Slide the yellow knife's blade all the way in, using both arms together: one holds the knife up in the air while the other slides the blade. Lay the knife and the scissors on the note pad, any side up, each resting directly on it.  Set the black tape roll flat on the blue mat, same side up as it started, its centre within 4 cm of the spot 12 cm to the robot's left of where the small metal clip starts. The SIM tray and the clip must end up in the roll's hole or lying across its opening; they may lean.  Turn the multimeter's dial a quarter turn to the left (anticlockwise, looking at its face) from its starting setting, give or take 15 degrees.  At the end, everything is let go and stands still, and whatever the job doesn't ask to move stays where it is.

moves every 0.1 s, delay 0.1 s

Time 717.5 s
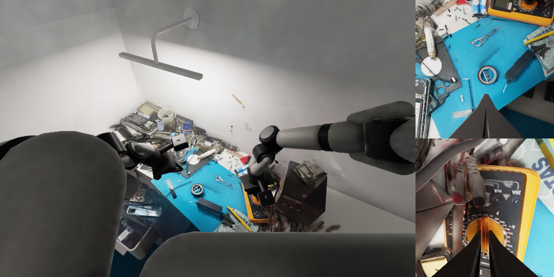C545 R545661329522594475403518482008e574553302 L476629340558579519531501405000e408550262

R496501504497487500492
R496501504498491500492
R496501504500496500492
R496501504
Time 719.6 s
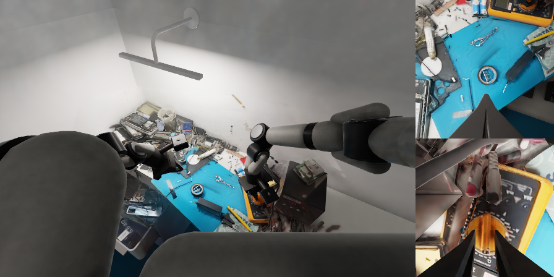C545 R545661330527593475408517464021e568554304 L476629340558579519531501405000e408550262

R490463510
R495456513
R498460510
R501466507
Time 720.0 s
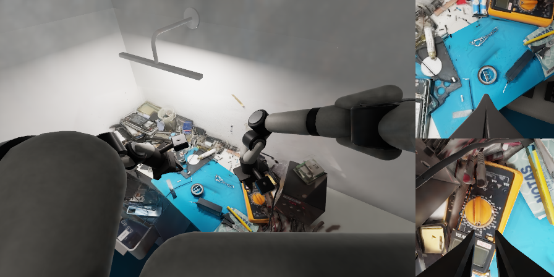C545 R539648333526593475408516465022e568547305 L476629340558579519531501405000e408550262

R503481503
R504493501
R505499500
R504500499
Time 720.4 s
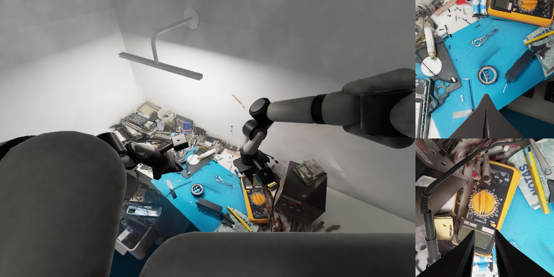C545 R538641335526594476408517465022e569541305 L476629340558579519531501405000e408550262

R504500499
R502500499
hold
hold
